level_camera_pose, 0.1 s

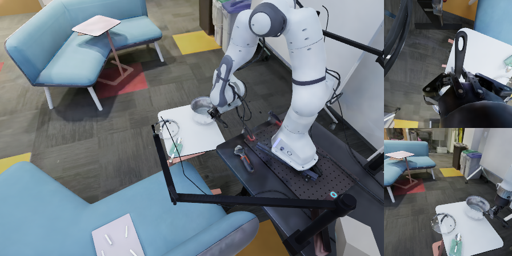R 146 955 931, 0 100 -1, -85 -1 -53, 24. Camera 1057, 0 75 67, 100 0 0
R537739483500600499415499447024

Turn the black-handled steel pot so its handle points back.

R535739484500600500413500450000
